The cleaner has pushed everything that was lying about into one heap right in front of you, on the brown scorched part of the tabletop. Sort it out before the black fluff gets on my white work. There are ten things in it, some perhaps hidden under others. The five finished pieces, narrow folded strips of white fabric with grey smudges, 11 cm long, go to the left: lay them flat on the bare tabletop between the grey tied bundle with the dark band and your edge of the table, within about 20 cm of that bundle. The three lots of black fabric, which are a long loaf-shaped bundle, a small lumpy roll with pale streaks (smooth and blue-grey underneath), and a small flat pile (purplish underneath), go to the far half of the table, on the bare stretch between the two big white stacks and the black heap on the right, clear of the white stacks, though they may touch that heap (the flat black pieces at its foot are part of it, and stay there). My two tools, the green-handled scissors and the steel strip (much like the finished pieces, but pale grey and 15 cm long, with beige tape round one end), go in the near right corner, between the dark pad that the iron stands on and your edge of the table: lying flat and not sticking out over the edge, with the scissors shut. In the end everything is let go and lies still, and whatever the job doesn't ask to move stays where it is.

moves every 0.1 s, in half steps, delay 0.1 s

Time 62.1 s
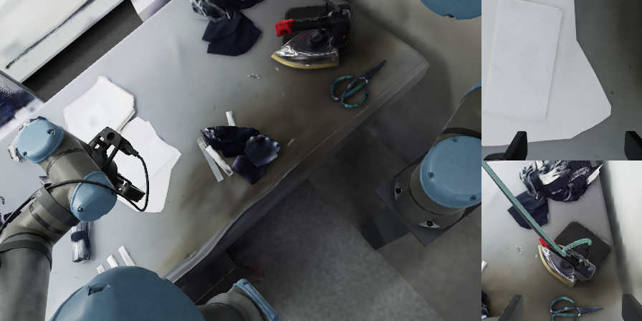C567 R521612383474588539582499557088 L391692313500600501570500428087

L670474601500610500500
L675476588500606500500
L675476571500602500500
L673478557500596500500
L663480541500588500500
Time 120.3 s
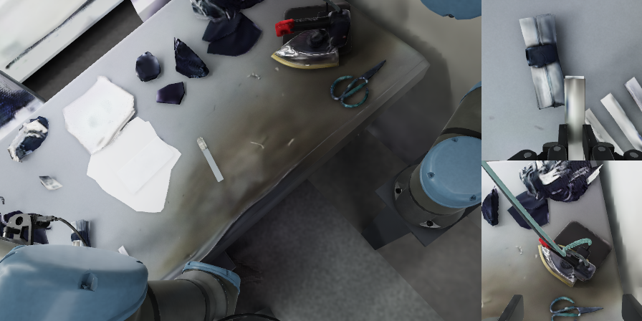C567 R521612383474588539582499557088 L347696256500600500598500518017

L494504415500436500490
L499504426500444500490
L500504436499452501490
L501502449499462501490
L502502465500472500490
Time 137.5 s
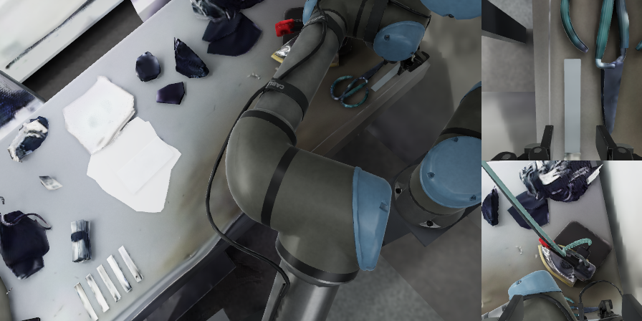C567 R521612383474588539582499557088 L555708383500600499436501577055

L501496501501500499532
L500498500500500500518
L501498499500500500505
hold
hold
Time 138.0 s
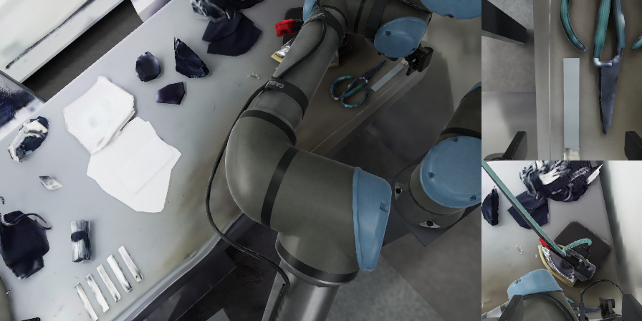C567 R521612383474588539582499557088 L555707383500600499436500577087

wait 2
L496498498
L480492494
L459486486
L434478477
L417476465
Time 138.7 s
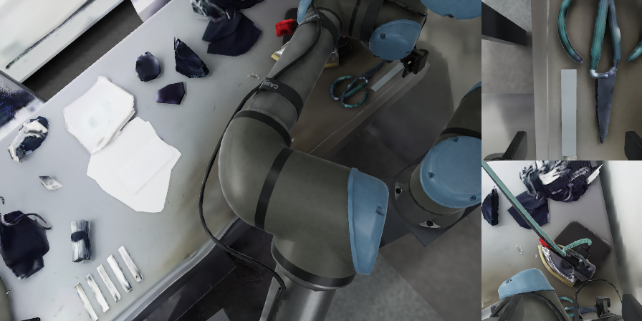C567 R521612383474588539582499557088 L549706381500600499436501577087

L402474452
L393476436
L386478424
L383482409
L387488401
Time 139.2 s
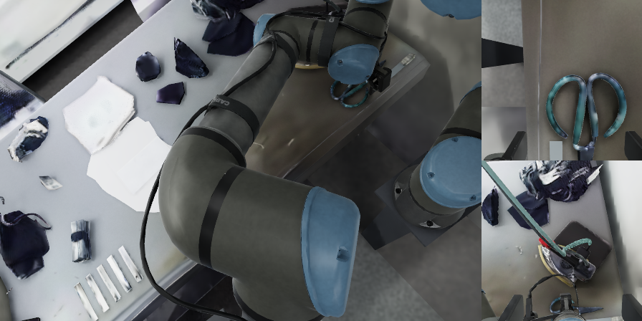C567 R521612383474588539582499557088 L526701365500600499436501577087

L394494394
L404498396
L416502400
L430504412
L448504431
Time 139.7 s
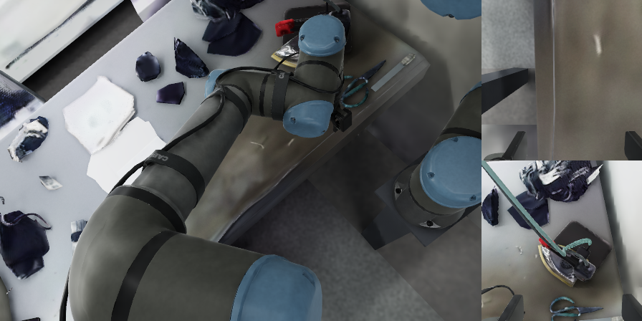C567 R521612383474588539582499557088 L505700342500600499436501577087

L469504458
L486502483
L496500496
hold
hold
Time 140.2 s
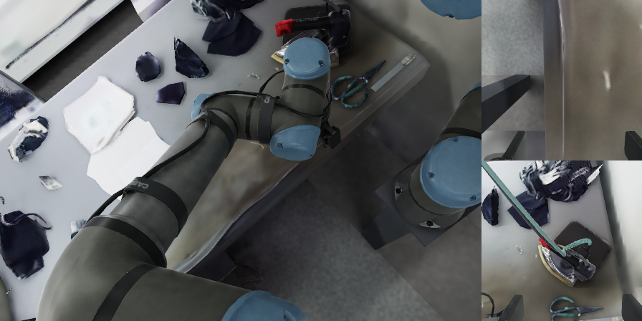C567 R521612383474588539582499557088 L501701336500600499436500577087

hold
hold
hold
hold
hold
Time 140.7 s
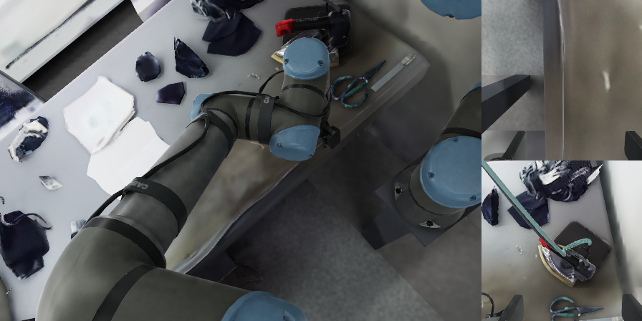C567 R521612383474588539582499557088 L501701337500600499436500577087

hold
hold
hold
hold
hold
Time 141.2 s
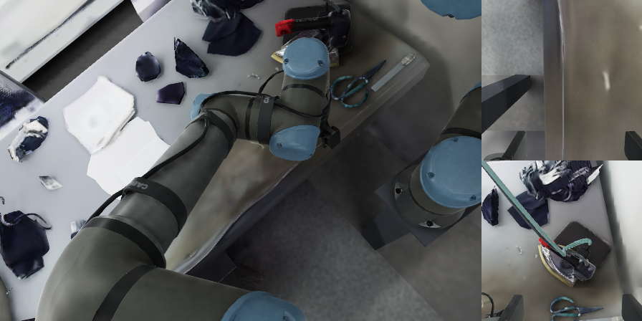C567 R521612383474588539582499557088 L501701337500600499436500577087

done
